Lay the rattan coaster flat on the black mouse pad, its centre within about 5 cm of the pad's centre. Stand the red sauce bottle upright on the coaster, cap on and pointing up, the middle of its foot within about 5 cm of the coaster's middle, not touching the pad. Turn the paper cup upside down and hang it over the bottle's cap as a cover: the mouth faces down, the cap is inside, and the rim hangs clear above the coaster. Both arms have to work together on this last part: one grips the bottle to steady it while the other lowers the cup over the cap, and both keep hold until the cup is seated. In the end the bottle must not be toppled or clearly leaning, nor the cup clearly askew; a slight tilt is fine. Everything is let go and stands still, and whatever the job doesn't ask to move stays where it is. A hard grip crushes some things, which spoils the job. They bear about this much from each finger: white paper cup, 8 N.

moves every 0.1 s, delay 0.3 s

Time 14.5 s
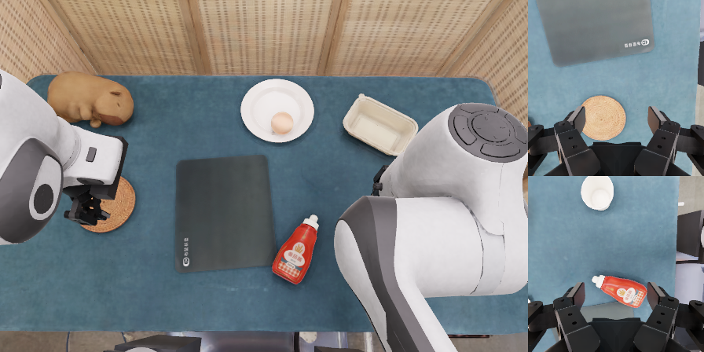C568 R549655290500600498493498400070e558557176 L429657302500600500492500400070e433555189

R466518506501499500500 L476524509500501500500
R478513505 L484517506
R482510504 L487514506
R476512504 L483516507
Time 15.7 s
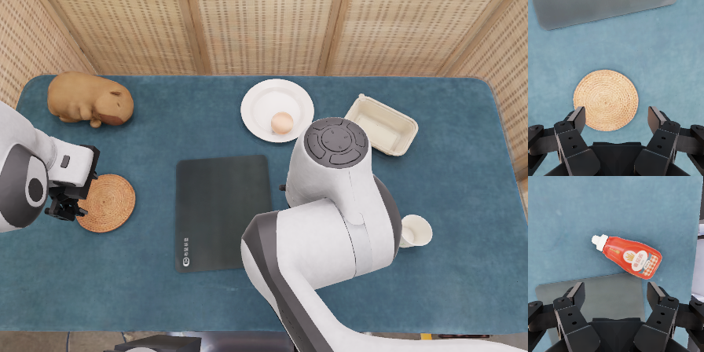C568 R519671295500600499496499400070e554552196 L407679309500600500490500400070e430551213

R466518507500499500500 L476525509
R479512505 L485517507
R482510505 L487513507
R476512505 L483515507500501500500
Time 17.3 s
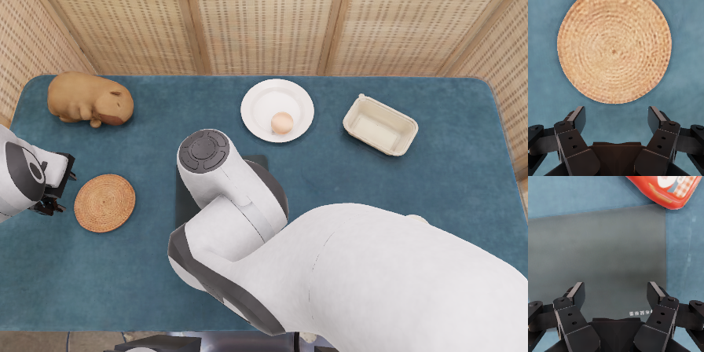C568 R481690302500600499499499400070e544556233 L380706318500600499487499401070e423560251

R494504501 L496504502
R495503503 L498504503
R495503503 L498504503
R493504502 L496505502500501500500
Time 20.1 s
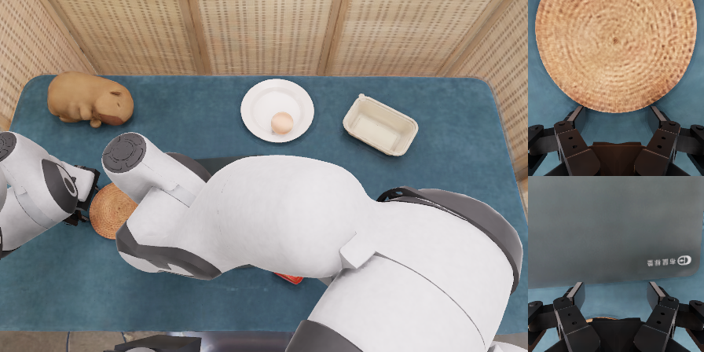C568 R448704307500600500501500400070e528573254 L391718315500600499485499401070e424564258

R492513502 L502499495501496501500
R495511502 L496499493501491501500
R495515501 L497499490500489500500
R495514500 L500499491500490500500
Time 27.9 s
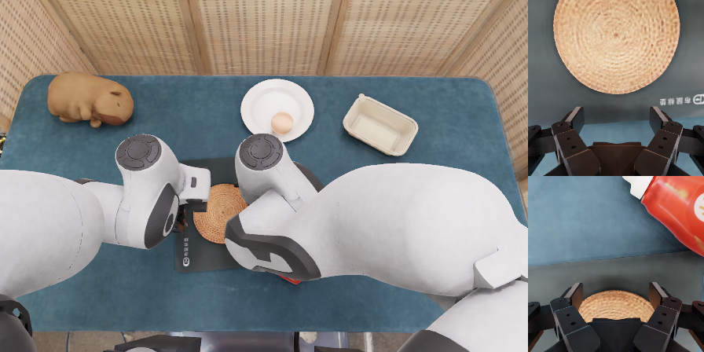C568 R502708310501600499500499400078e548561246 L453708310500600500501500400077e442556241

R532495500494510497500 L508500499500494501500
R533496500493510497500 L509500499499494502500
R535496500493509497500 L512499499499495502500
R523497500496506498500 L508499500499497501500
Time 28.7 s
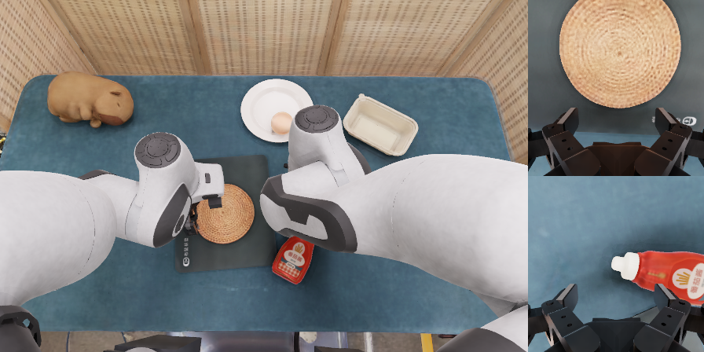C568 R528705309506598482474484405085e554559243 L459707309497600498516499401085e444556241

R522497500495506498500 L510499499499496501500
R525497500494508497500 L513500498500495501500
R537496502493510497500 L518499497500495501500
R526498504496507498500 L512499498499496501500
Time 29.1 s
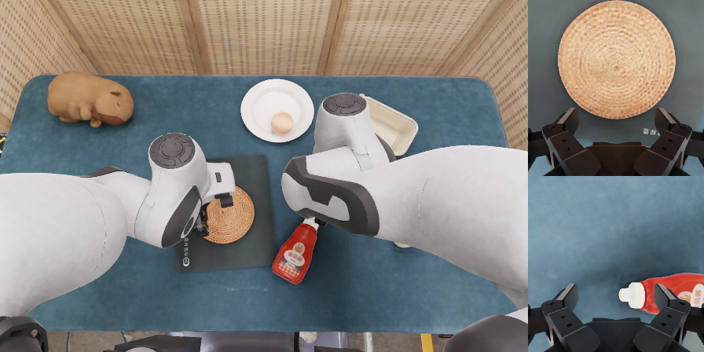C568 R540703309508596474462479410085e557559243 L464707308497600497523498403085e445556240

R522499501496506498500 L510500498499496502500
R526498500495508497500 L512500498499495502500
R539496502493510496500 L518499497500494502500
R528498503495507497500 L512500498500496501500
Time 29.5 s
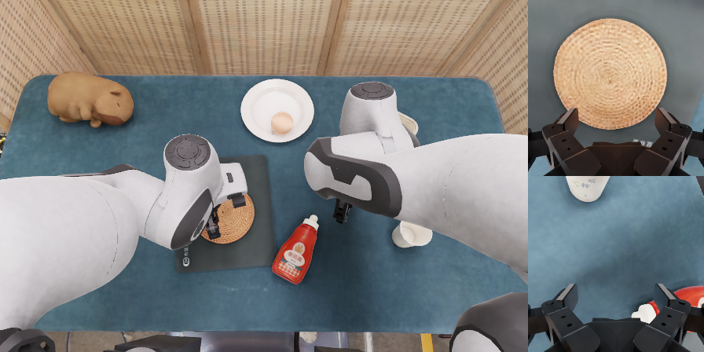C568 R552701309507594466452474416085e559560245 L470706306496600496529498404085e446556240

R522499502495506497500 L510499498500496501500
R526498500495508497500 L512500497499495501500
R539496502493510496500 L518499496499495501500
R528498503496506498500 L513500498499496501500
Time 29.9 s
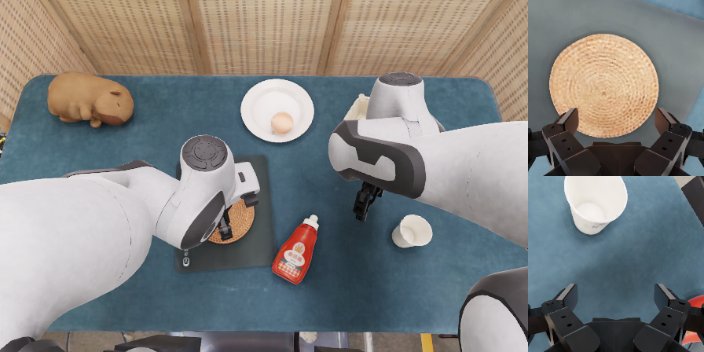C568 R564700309506591458441470425085e562561247 L475706305494600496535498406085e448556240

R522499502495506497500 L510500498499496501500
R526498500495508496500 L512499497499494501500
R539497502493510497500 L518498496499494501500
R528498503495506498500 L513500497500496501500
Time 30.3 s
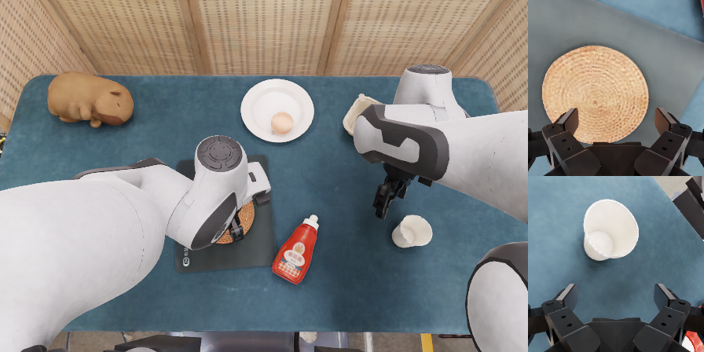C568 R576699309504587451432467435085e566563251 L480706304494600494541498409085e449556240

R523499502494507497500 L512500497500496501500
R526498502494509496500 L514500496499494501500
R535497502493510497500 L518499495499494501500
R528499502492512496500 L522499495499493502500
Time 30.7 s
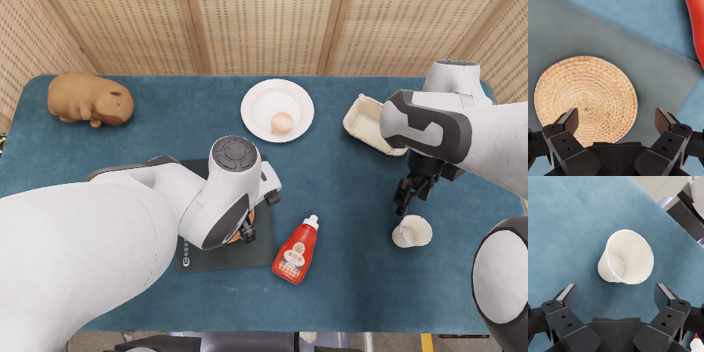C568 R587698308501583444423465446085e570567255 L485705302493600493548497412085e451556239

R514499502490514495500 L523499494499491502500
R504500503489516494500 L527498492499491502500
R502500503489516495500 L526498492499491502500
R500500502490516495500 L524498492499490502500
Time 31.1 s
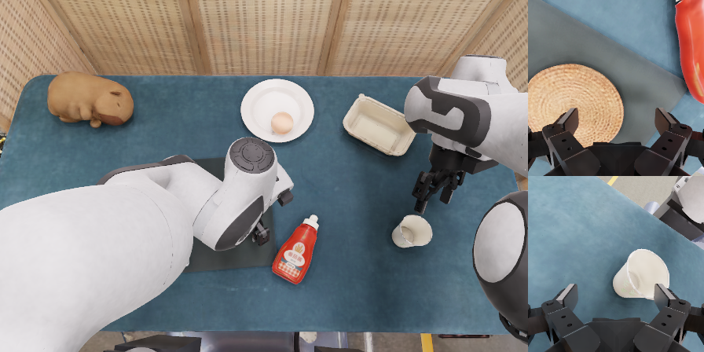C568 R599696308496576435413465465085e574572261 L493704300492599491557497418085e453557239

R499500503490516494500 L525498493499490502500
R500500502489515494500 L526498492498491502500
R500500502489515495500 L526498491498491502500
R500501502490516495500 L526498491499491502500
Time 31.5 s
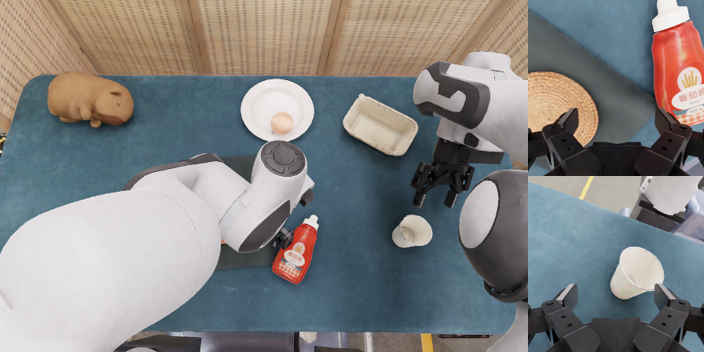C568 R599696308486567427406468489085e576579267 L502703297491599489567498425085e456558239

R501500502491515495500 L523498492499491502500
R501500502494509497500 L514499495499495501500
R500501503494508497500 L512499496499496501500
R499500501494509496500 L511499495500494501500
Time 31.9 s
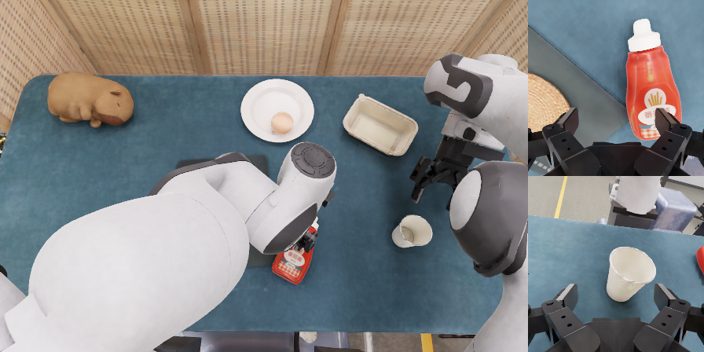C568 R599696308472556422404477519085e579588273 L513702293490599486577499436085e460559240

R501501501494509497500 L514499494500494501500
R501501501496506498500 L510500496499496501500
R499501502496506498500 L506500498499496501500
R499501502495507497500 L507500498499496501500
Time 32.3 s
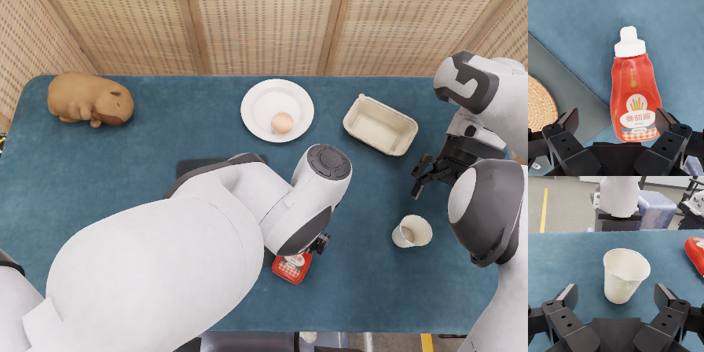C568 R599696308463550422407484533085e581592275 L519701291490598485582499442085e462560240

R501501501494508497500 L508500496500496501500
R502501501495508497500 L508500495499495501500
R500501501493512496500 L507500497499495501500
R499500502490515494500 L505500498499495501500
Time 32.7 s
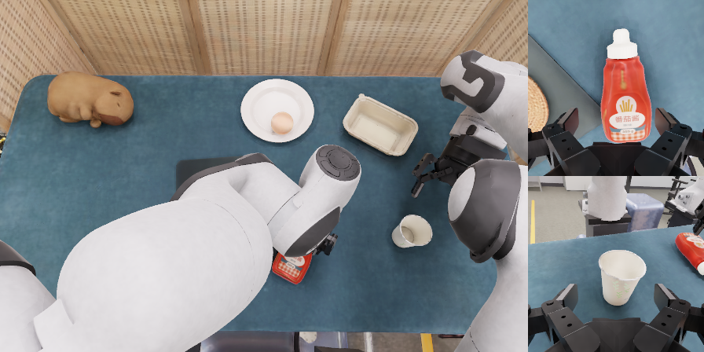C568 R598695309457546422410489543085e583595276 L521701290490598483585500447085e463560240

R501501502493509497500 L503500499500497501500
R501502502 L502501499
hold
hold
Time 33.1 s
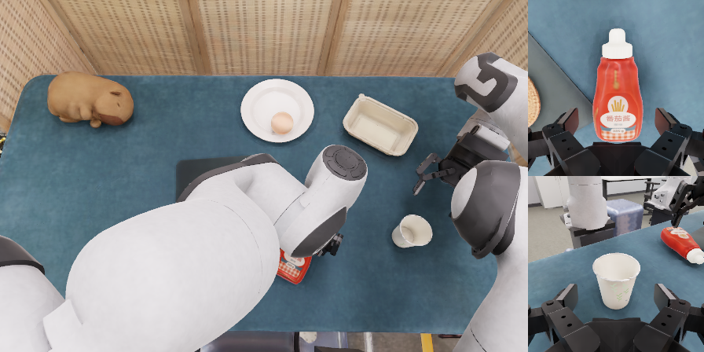C568 R598695309447541426419499558085e586598277 L523701288490598482588500453085e464561240

R502501499
R502501499
hold
hold
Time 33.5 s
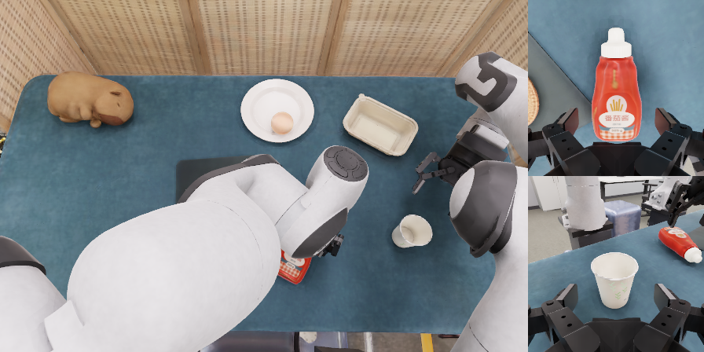C568 R598695309447540426419499558085e586600277 L524701288490598482588500453085e464561240

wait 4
R494510491496500503500 L499507499
R487520482492500506500 L498515497
R485524481491500507500 L498517497
R485521483493501506500 L498517497
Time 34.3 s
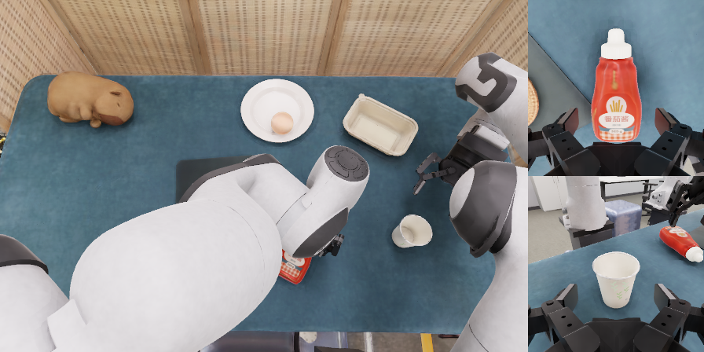C568 R598696308447540425419500558085e586601278 L524701288490598482588501453085e465561240

R485514482493501506500 L498516497
R489510486495501504500 L499513498
R488510486497500503500 L499514497
R486505485 L499514497
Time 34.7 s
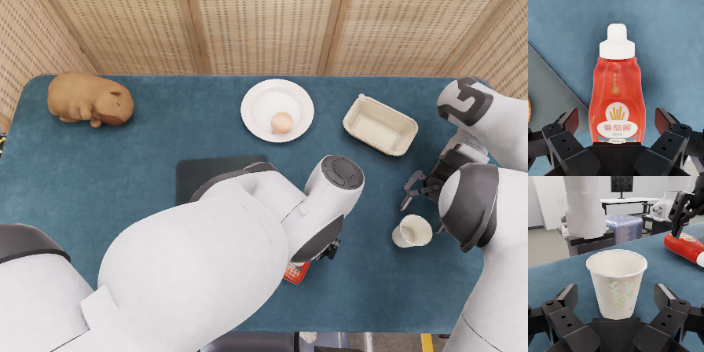C568 R593704301444527421418501558085e587607280 L523707287489598482588501453085e467563242

R486503483498500502500 L499515497
R489504486498501502500 L499513498
R495501494498501502473 L500505500500500499460
R497499497499501502473 L500502500500500499460
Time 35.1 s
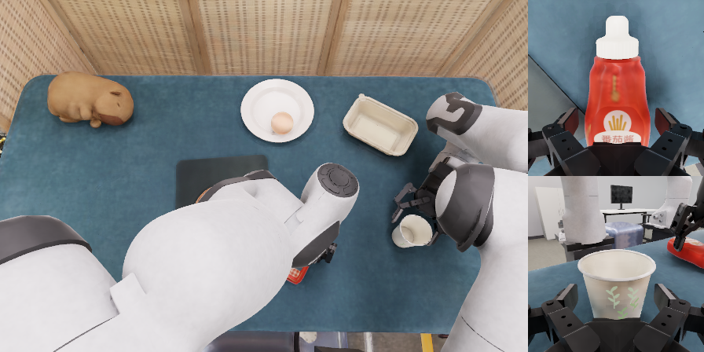C568 R587708294443519420418500558085e586609281 L522714286489598482588501453085e470565244

R498498499499500501477 L500501500500500499460
R498499500500500501486 L500501499500500499460
R499500500500500500495 L500502499500500499460
L500502499500500499460
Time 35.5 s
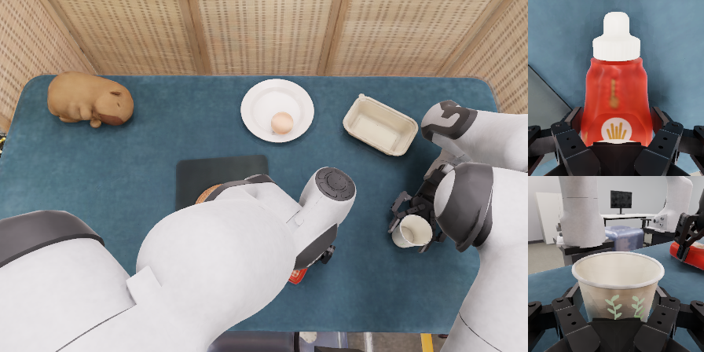C568 R585709291443516420419500558067e585608281 L522716286489598482588501453074e471566245

hold
hold
R499496500 L500498499
R499492500 L500494499
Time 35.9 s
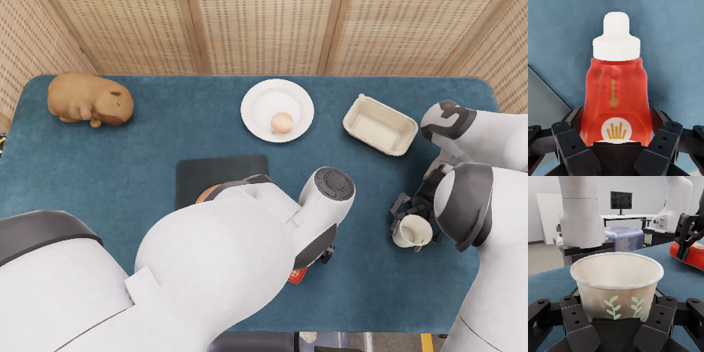C568 R585709291443516420419500558057e585607281 L522716286490598482588500453073e471566245

R500479500 L500481499
R500469499 L500468500
R500458499 L499454500
R500453499 L498451500
R500471499 L498470499
R500492499 L498490499
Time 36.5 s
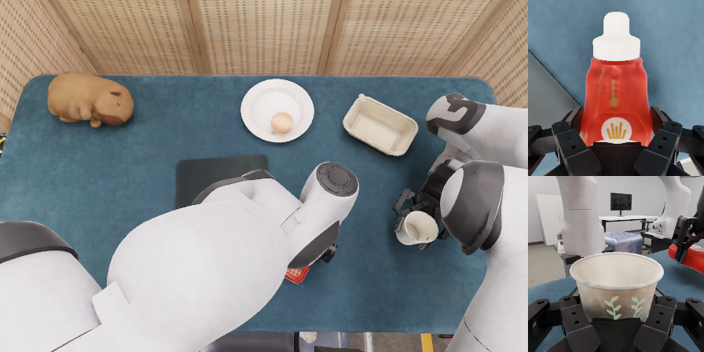C568 R585699291442516420419500558057e585602279 L523708286491598482588500453073e467563242

R499506497 L498504500
R499504498
R500497501 L501496501
R501496501 L499498500
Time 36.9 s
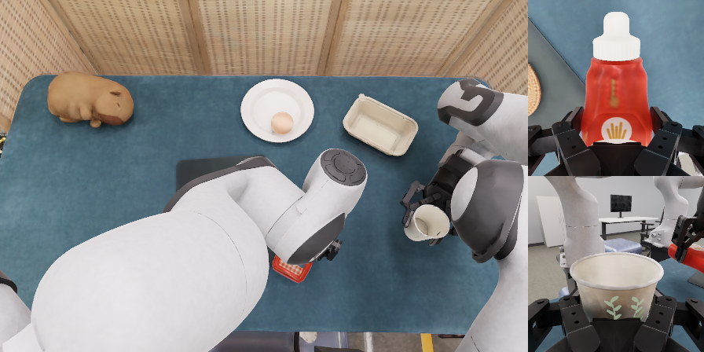C568 R585689291443516420419500558057e583594276 L522697285490598481588500453073e461558237

hold
R499502499
hold
hold
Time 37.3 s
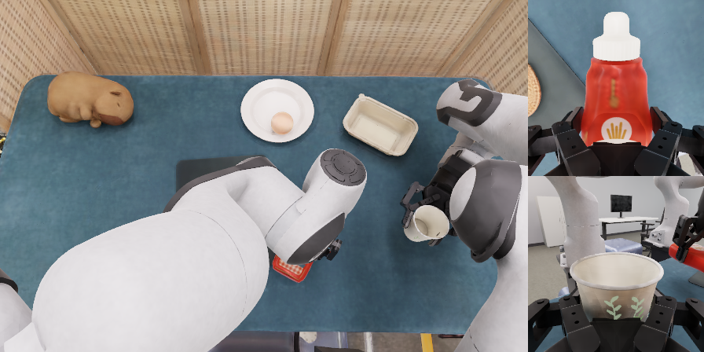C568 R585689291443516420419500558057e583595276 L522697285490598482588500453073e461558237

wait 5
R499500501508500502500 L500500501502504495490
R497500501516500504500 L499500502503508489490
R491496500519500503500 L493499501503509486490
R487496499518501504500 L489499502503509486490
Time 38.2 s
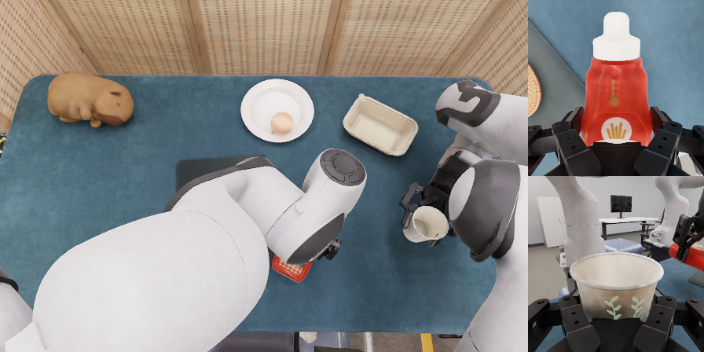C568 R585690291443517420419498558057e583594275 L522698286491598482588499452073e460558237

R481498500518500504500 L489499505504509486490
R479497500518500504500 L487499506504510486490
R474493502519500503500 L484499506503510486490
R471491503519500503500 L485498507503509486490
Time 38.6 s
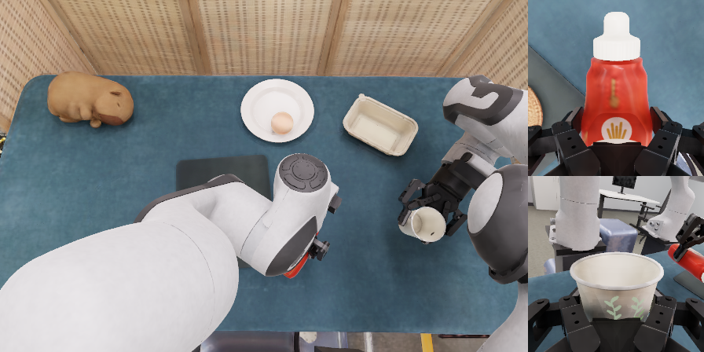C568 R581689292441534427420478555057e581582268 L520697288507599488579487440073e456556234

R469491502519500504500 L486498507504509486490
R469492502518500504500 L486498507504510486490
R470492503518500504500 L485498507504510486490
R470491504519500504500 L485498508503509486490
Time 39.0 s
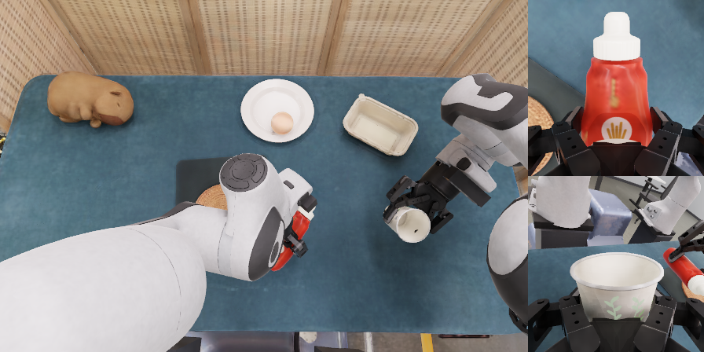C568 R571686294438550439421459546057e576570257 L514697291525596491566476428073e451554232

R469491504519500503500 L485498508503509485490
R469491503519501503500 L485497508503510485490
R469491503519500504500 L485497509504510486490
R470491503519500504500 L486498508504510486490
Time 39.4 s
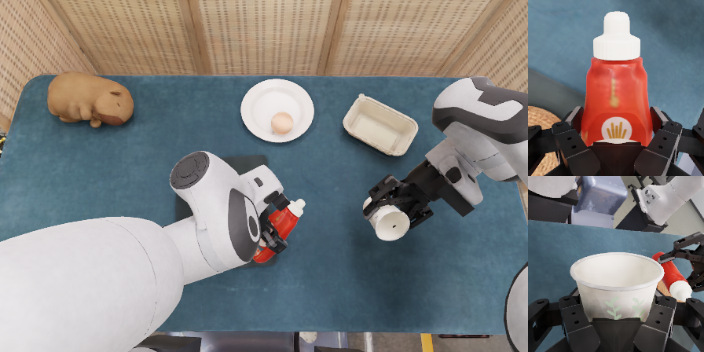C568 R558682296435560454424443532057e570561244 L507697294542591491549469418073e449554233

R470490504518500504500 L487498508504509486490
R469490504518500504500 L485499509503509486490
R469490505519500504500 L485498509503510486490
R470491505519501504500 L486498509503510486490
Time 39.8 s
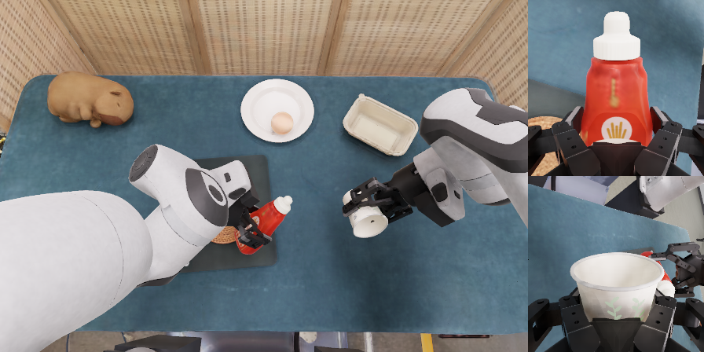C568 R546677298431567472428432515057e565554230 L501696297557581488529467410073e446554236

R470490504519501504500 L485499509503510486490
R470490505519500504500 L485498509503510486490
R469490505519500504500 L485498509503510486490
R469490505519500504500 L485498509503509487490
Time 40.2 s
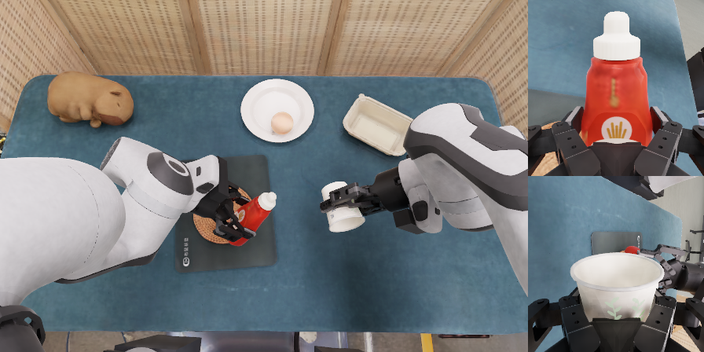C568 R535673300427568489432427498057e561552219 L495695300569571484512467406073e444556241

R469490505519500504500 L485498508503510486490
R469490505519501504500 L485498508503510486490
R469490506519501504500 L484498509503510486490
R470491505519500504500 L485498509503510486490
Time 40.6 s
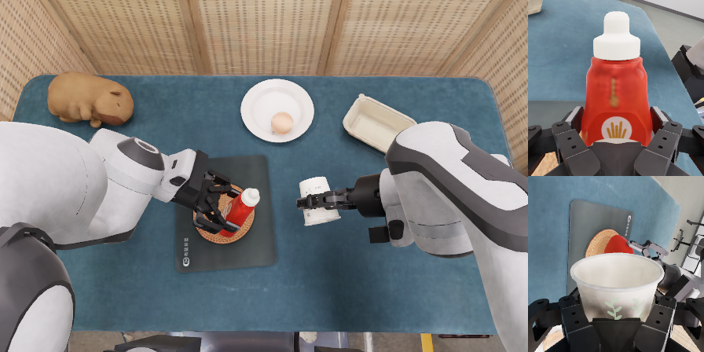C568 R521668303423563509437427474057e558551208 L488695304579556476490473404073e442561253

R470490506518500504500 L488498507503510486490
R470490506518500504500 L489498506503510486490
R469490505519500504500 L493498504503510486490
R469491506519501504500 L495497503503510486490
